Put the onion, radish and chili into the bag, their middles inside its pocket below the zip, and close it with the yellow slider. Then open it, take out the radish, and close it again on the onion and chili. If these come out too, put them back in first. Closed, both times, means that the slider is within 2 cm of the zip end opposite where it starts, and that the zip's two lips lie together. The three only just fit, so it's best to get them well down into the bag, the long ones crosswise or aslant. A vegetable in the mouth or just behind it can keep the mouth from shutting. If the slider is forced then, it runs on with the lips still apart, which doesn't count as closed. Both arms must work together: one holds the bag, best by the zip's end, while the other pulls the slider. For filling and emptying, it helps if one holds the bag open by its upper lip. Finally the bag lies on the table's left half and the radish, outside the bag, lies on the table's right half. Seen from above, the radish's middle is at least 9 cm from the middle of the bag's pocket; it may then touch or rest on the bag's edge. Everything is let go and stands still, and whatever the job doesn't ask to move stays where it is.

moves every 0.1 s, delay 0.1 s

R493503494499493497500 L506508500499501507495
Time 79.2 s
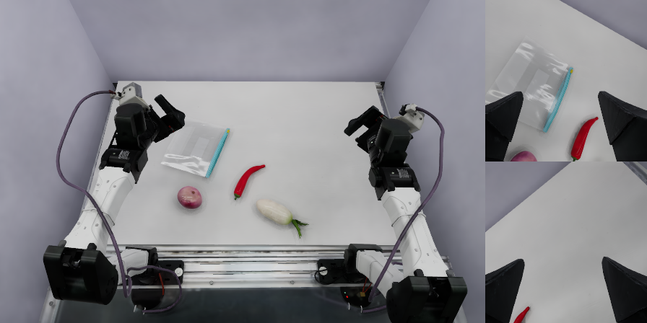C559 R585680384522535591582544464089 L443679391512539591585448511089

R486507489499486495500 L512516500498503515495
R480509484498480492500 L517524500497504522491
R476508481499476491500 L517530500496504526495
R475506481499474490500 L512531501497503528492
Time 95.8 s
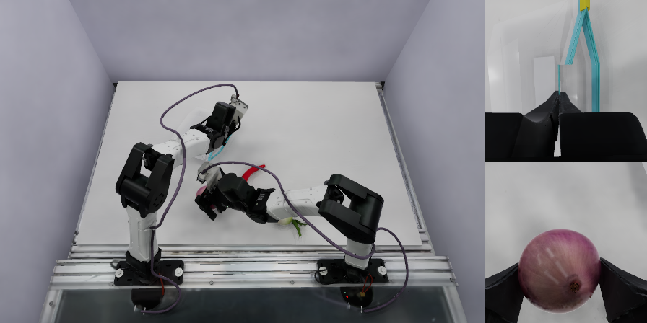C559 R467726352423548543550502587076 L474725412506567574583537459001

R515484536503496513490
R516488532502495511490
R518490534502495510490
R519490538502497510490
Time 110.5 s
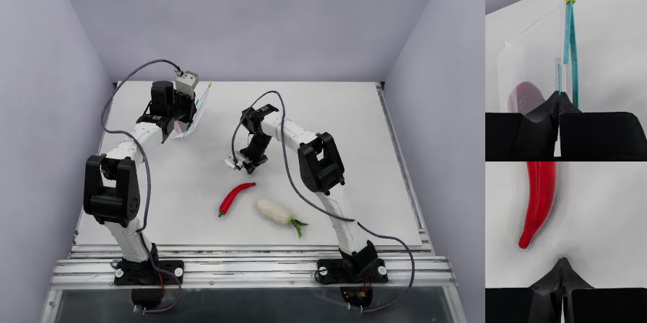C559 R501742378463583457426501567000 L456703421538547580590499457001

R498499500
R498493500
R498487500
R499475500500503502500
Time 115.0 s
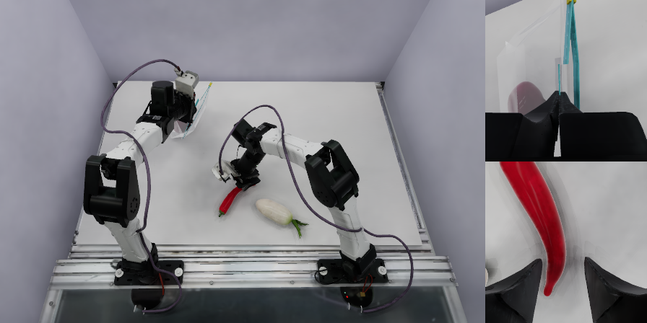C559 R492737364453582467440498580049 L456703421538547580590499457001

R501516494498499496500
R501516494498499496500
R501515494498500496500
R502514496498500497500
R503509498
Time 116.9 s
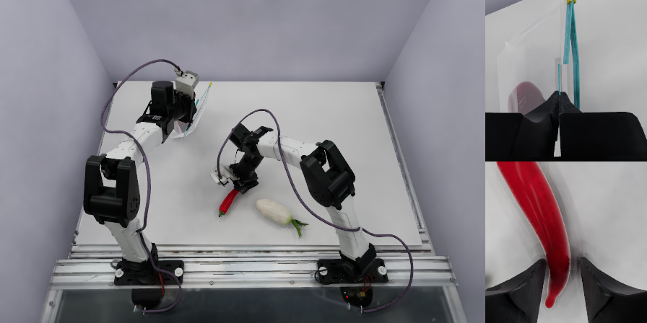C559 R492742363455582465440500580041 L456703421538547580590499457001

R501499499
R501499499
R501499499499500500490
R500499500500500500490
R500499499500500500492
R499499498
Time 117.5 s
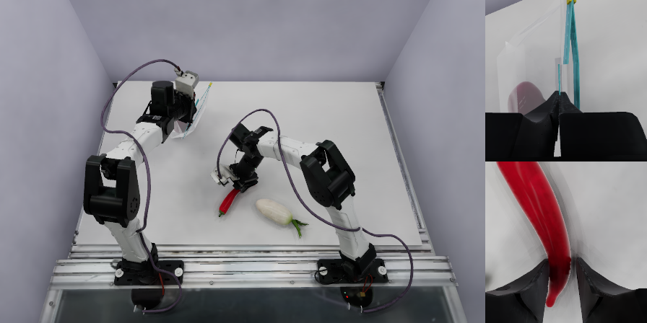C559 R492742363455583466440501580031 L456703421538547580590499457001

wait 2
R500499500499500500490
R500499500500500500490
R500499500500500501493
R498499501
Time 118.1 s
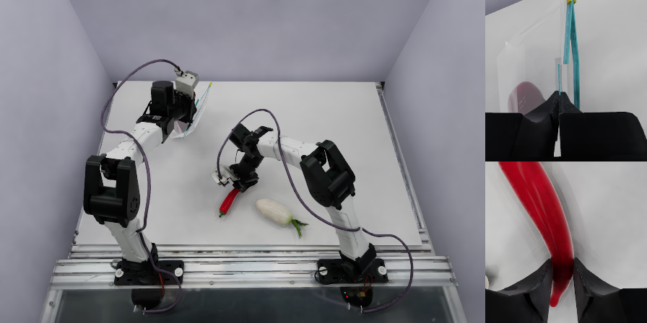C559 R493742362456583465440502580023 L456703421538547580590499457001

R498499501
R498499500
R498499501500500501488
R498499501500500501488
R498499501500500501489
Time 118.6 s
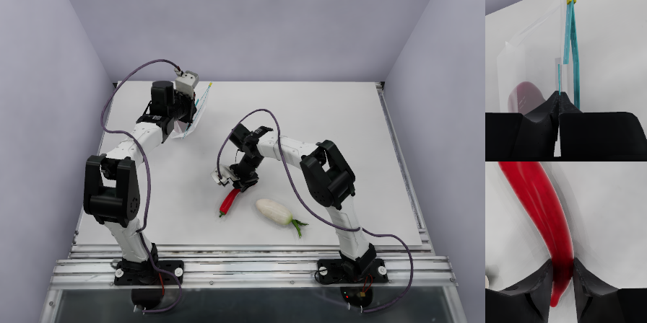C559 R493742362456583465440502580022 L456703421538547580590499457001

R498499500500500501490
R498499501500500501490
R498499501500500501491
R498499501
R498499500
R498493500
R498487500
R499476500500502501490
R501465499500505501490
R506457497500512501490
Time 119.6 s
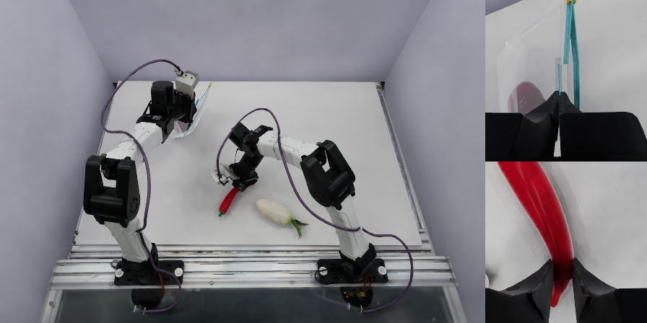C559 R492740362456583465440502580021 L456703421538547580590499457001

R509450495501519501490
R512448494501524501490
R515454493500527500490
R511473497500521499490
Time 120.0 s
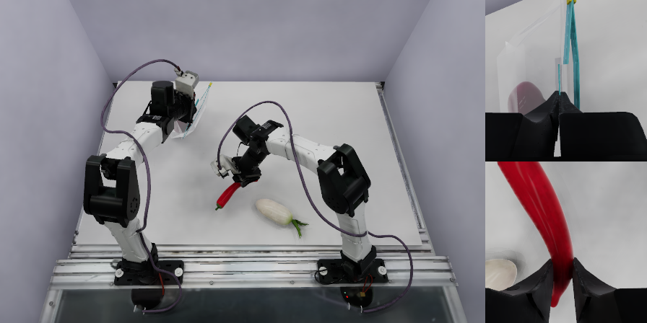C559 R494726360449582473453501588021 L456703421538547580590499457001

R508489501500514498490
R505501503500508497490
R504505503500504497490
R504505503501503498490
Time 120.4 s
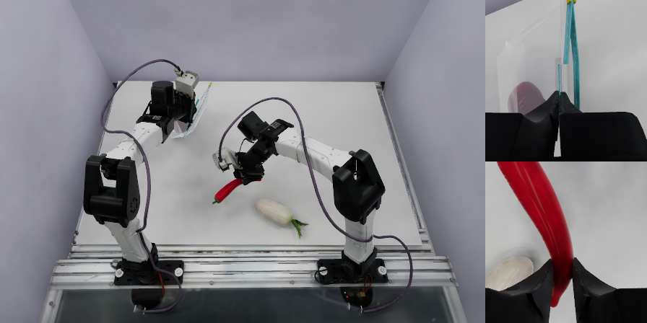C559 R495720360446581479465501594021 L456703421538547580590499457001

R504505503502502498490
R503505503
R502502502
R500499503
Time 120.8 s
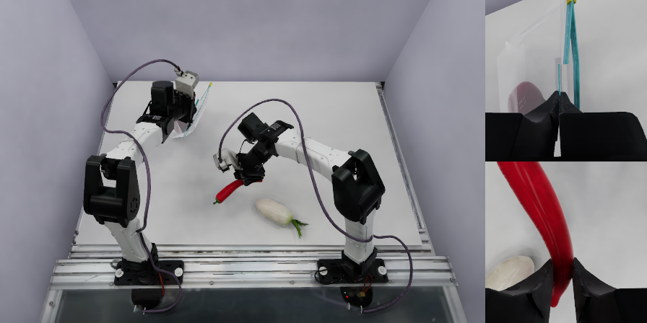C559 R496722360447583480467502594021 L456703421538547580590499457001

hold
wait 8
R501499500495505503490
R501499502489510505490
R501500502485515507490
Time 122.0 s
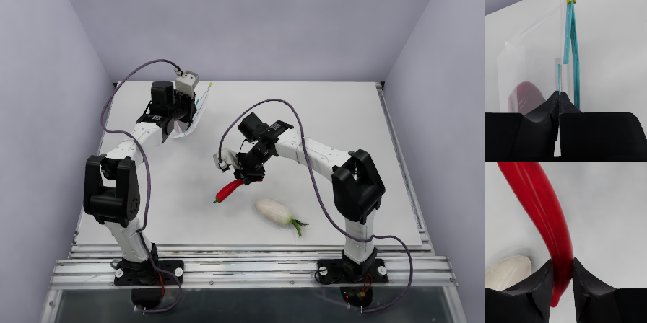C559 R497722361447583481469502595021 L456703421538547580590499457001

R498499503482517509490
R496501500480518510490
R493499499479518510490
R492499500479518511490
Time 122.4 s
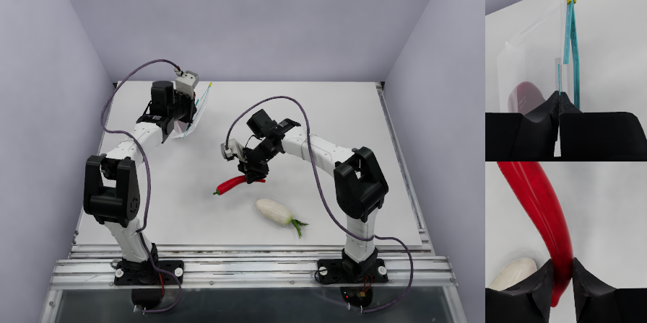C559 R499723363438576480487516598021 L456703421538547580590499457001

R492498501479518511490
R493499501479518511490
R493499501479518511490
R492497502479518512490 L501502499500500501500
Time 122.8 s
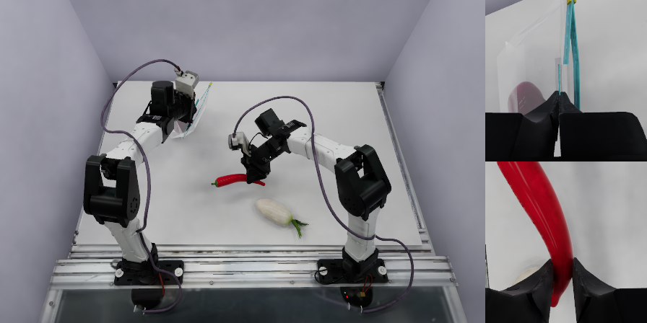C559 R499724363430568480504532595021 L456703421538547580590499457001

R492496503479518512490 L504503498499500502500
R491493504480518513490 L509507495499499505500
R492492505481518513490 L513512493498498507500
R492491505481518513490 L522518488496498511500
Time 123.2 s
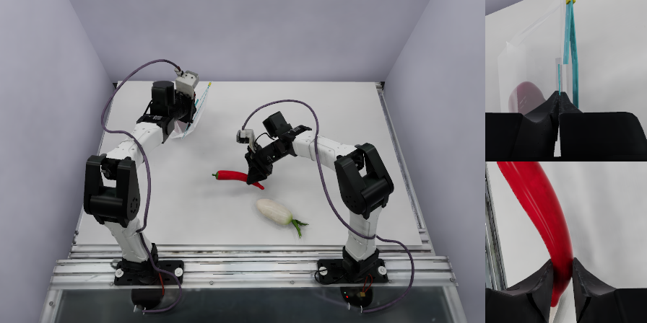C559 R499726364422560482517548586021 L456703421536548580591501459001

R491489506482517513490 L526525485495498514500
R491488508483517514490 L526532483493497517500
R492489508483517514490 L523537483492496519500
R493489508483518513490 L517543484490495521500
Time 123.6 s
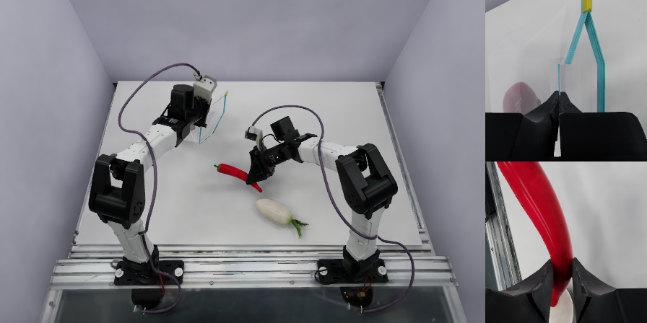C559 R499727364414550488529566569021 L468707417531553579590511458001

R493488509484517513490 L511542487490495521500
R492486509489512511490 L503530492493495517500
R492486509491511511490 L499525494494496515500
R493486509492510510490 L498521495494497514500
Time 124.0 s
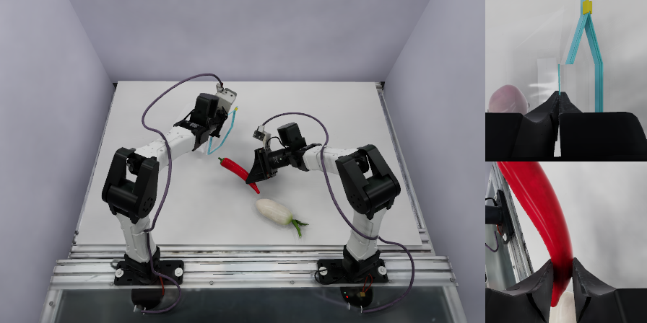C559 R499727366410543496535577554021 L473717414520563575589522459001

R495489507492509509490 L501521495494498514500
R496490507493507508490 L502520494494499512500
R496490508492510509490 L500516493495499509500
R497493508489513509490 L496511494496499506500
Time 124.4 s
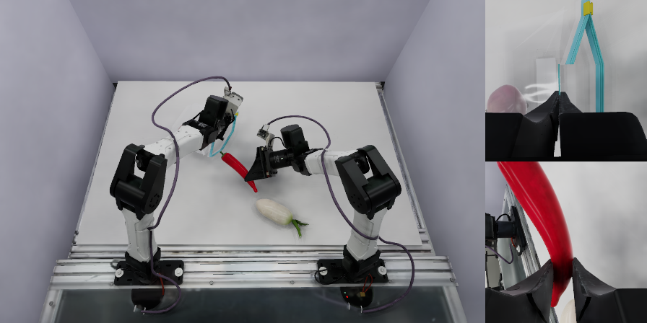C559 R498726367408538501535583543021 L475722414513567573587528459001

R498495507485515510490 L495506497498499505500
R498494511485517510490 L496505497498499504500
R498494515485519510490 L497505497498500504500
R498496516485520510490 L497505497498500503500
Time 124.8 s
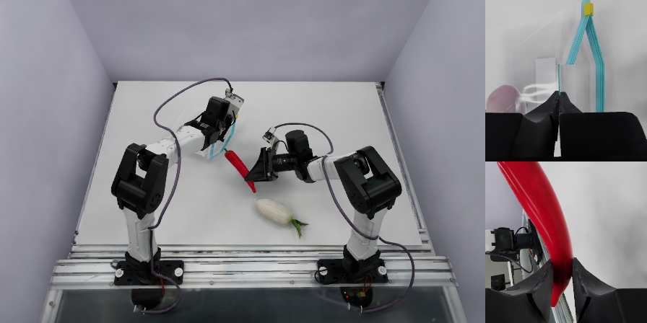C559 R499725366406532509534591524021 L474722413511567573587529460001

R498498516484521510490 L498505497498500503500
R498501516484521509490 L499505497
R499503517483522509490 L500504498
R499503516483522509490 L501502499
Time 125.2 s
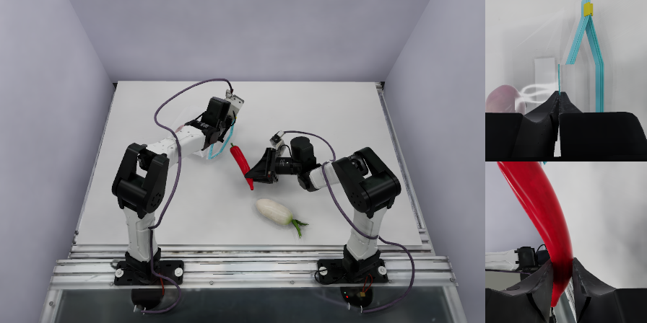C559 R499725368406528521529596503021 L473723413509569572586531459001

R499503516483522509490
R499502516483521509490
R498501513488516507490
R496501510493510505490
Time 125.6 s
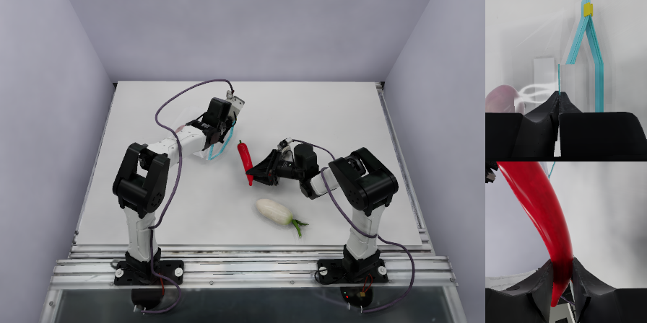C559 R500725371410527534522596482021 L473724413509569572586531459001

R496502507497506503490
R496503505499503502490
R496505503
R497506503
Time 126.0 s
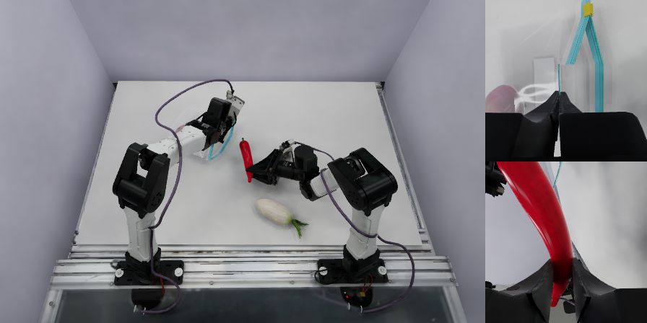C559 R500724372411526537519596478021 L473724413509569572586531459001

R497505502
R498502502
R498498502
R499497502
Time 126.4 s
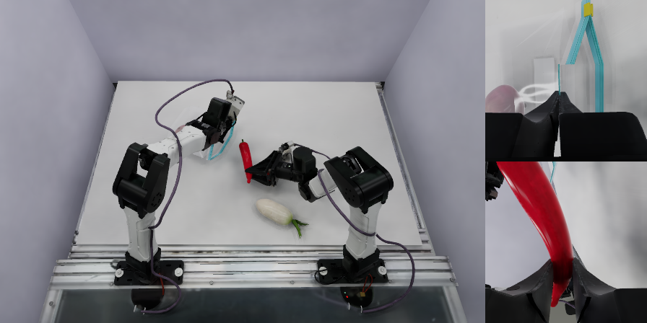C559 R500726372411526537518596477021 L473724413509569572586531459001

hold
hold
hold
R489504509497498500490
R479508517494495500490
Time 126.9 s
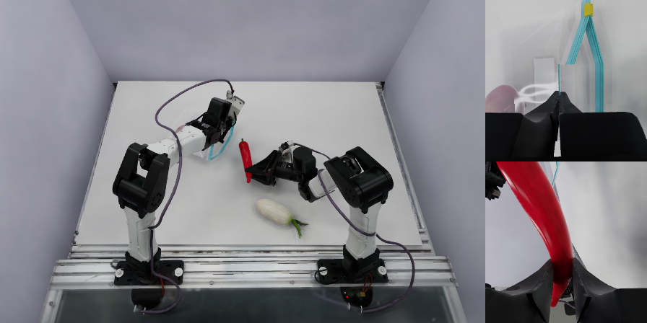C559 R499726373411525538518596478021 L474724413509569572586531459001

R471510525491494500490
R470512525489493500490
R474511523489494499490
R477511524490495499490
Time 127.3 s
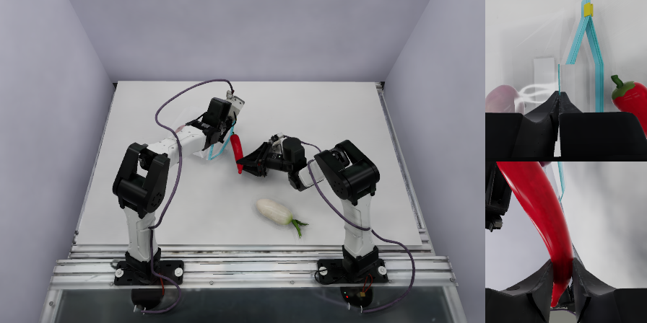C559 R490728383409525533517595476021 L474724413509569572586531459001

R479509525492496498490
R480508527493497498490
R480508526494497498490
R480507526495497498490
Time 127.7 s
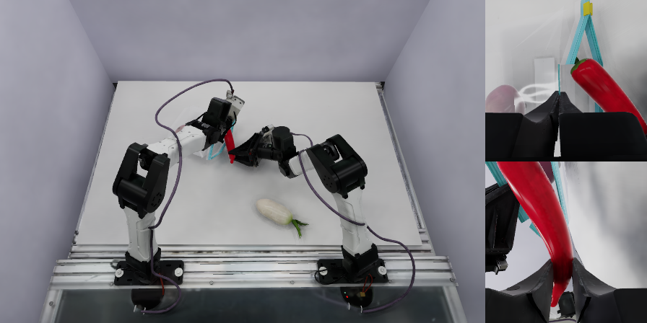C559 R483729393409527531518594472021 L473723413509568573586531460001

R480505526498498498490 L499502498
R479505524500498497490 L499502498
R479504522503499496490 L499503496
R479506520505499495490 L499503497
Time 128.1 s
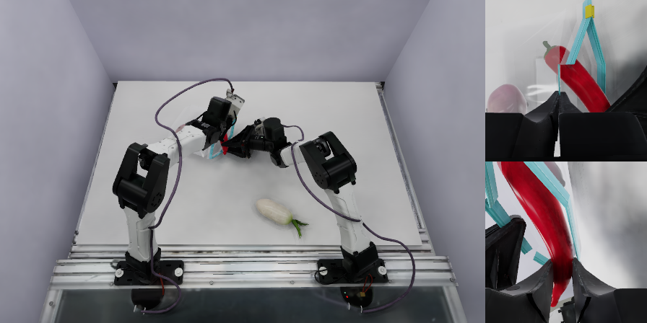C559 R477730401408526530518595473021 L474722414509568573586531460001

R480510516505499494490 L498503497
R480511514505498494490 L498503497
R482510512504498493490 L498503497
R482509510503497493490 L498502498
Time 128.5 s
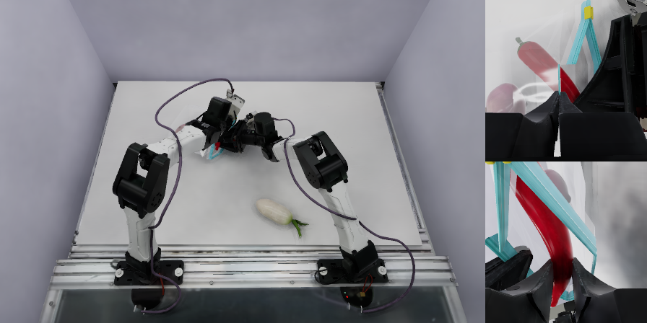C559 R470731407408527530521595479021 L474723413510568573586531459001

R485508507502497493518 L498502498
R487507504502497494518 L499501499
R492505502501498495515
R494504501501499497500 L504502497
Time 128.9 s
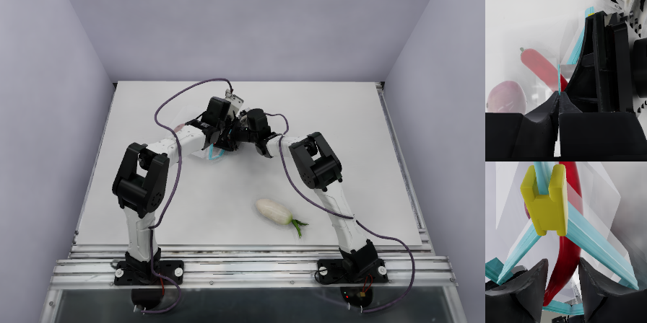C559 R466733409409530528526595482037 L472723414507568573586533461001

R497503500 L506502497499502498500
R499502499 L506502497499502498500
R504500497 L506502497499502498500
R509499495 L506502497499502498500
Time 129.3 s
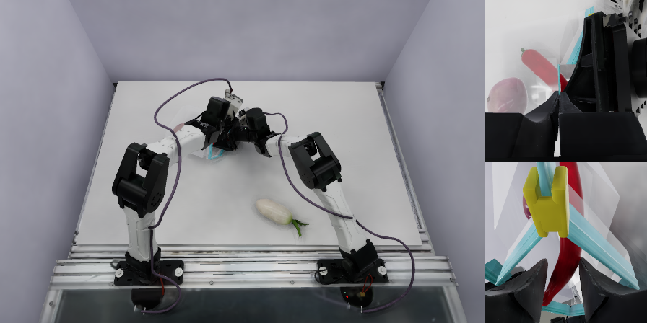C559 R466733409409531528526595482037 L472723414507568573586533461001

R518496492 L506502497499502498500
R526493488 L506502497
R534488486 L504501498
R539481486
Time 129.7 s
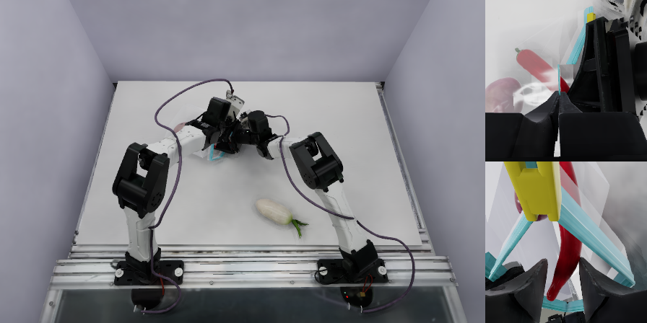C559 R469734405409532528528594482037 L475724412511570571585530457001

R543477485 L492496504501497500500
R545472484 L487492506502496500500
R533471487504497501500 L486492507502496501500
R531466486505496502500 L483484508501497498500
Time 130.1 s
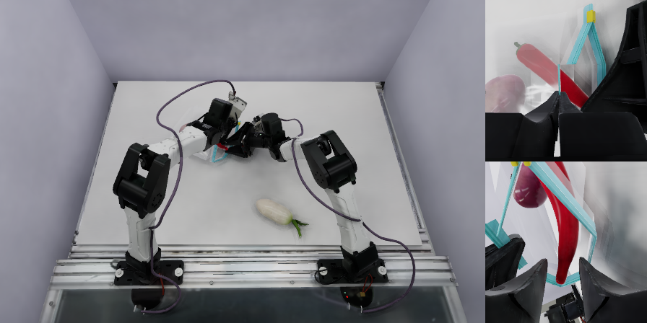C559 R482732401411535528529593477037 L477724411514570570585527455001

R532464483506496502500 L478476510501497496500
R532469480504496501500 L476472512501496495500
R536469477506495499513 L470460516502496492500
R536470475508493497513 L469449520503496489500
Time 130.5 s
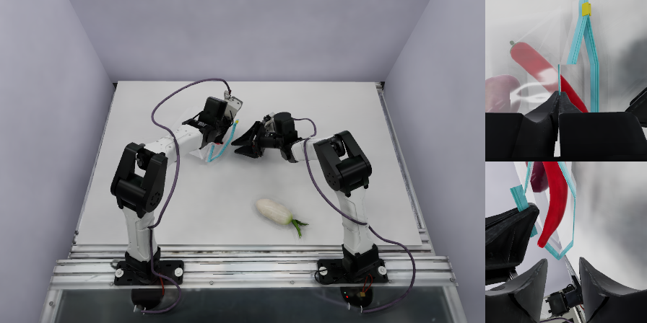C559 R490726398410533529529594481040 L473724411518573566587520455001

R529478475506493496509 L474451518504497491500
R527484469508490492500 L469450520504497490500
R525490464511487489500 L467453519502498490500
R528495455512484484500 L463454520501499488500
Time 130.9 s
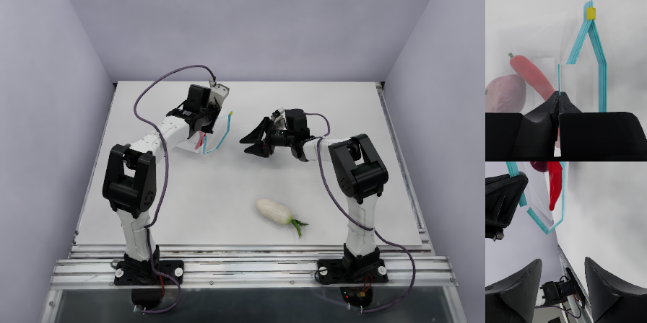C559 R498720393411536527535593492050 L467715415525571566589509456001

R530495452514483483500 L456452522501498487500
R531495451515482482500 L467463516501499491500
R532499450515482481500 L481476509501500496500
R533503449514482480500 L494487504
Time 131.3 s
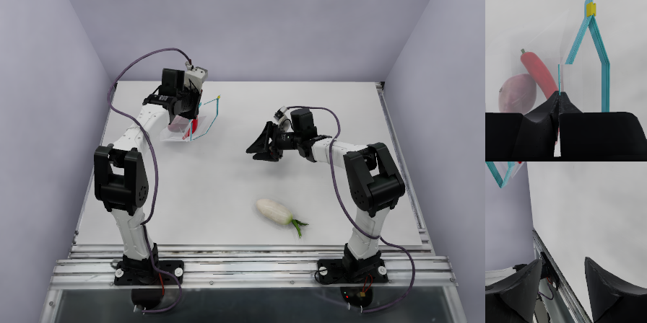C559 R504716382413545521548587513050 L456705421531568567591498459001

R534505449514483479500 L497493502
R534506449514483479500 L496492504
R534506449514483479500 L495491506503499502500
R534506449514483479500 L494491506503499502500
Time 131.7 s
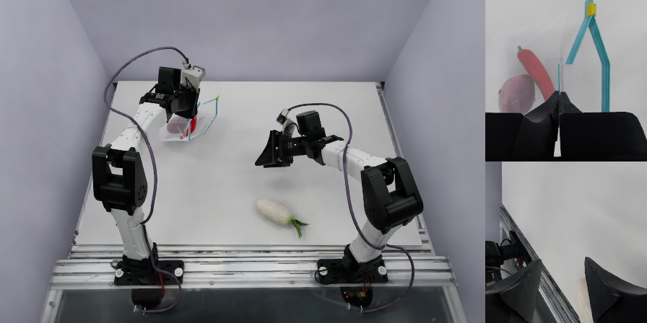C559 R512715372419556519558573535050 L457705420533568565590497457001

R533506448514483478500 L494492506503499502500
R533507447513483478500 L494495505502499502500
R534507448513483478500 L495499503
R535507448513484478500 L496501502
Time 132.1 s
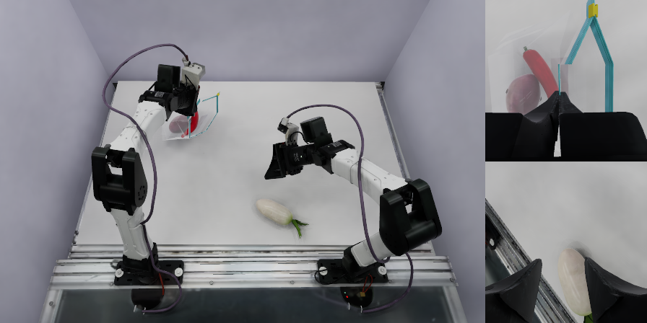C559 R518713362426564518563557553050 L457702421533567566590498457001

R536508449513484477500 L497502501
R536508449513484477500 L498502501
R536508451512485477500 L499502500
R530511463507489482500 L500502500
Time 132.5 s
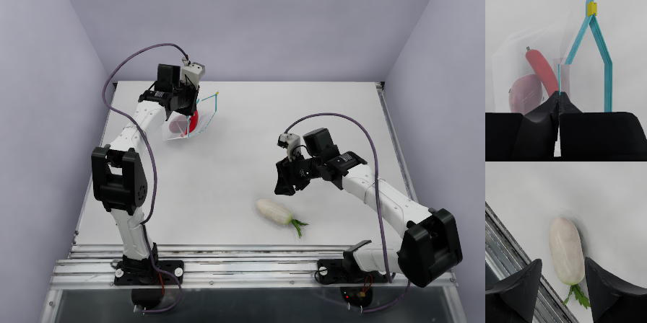C559 R525711350435573521561535571050 L456702421532567567590499457001

R530512465506490482500 L500502500
R529513468505491483500
R528513466505491483500
R523510473503493487500
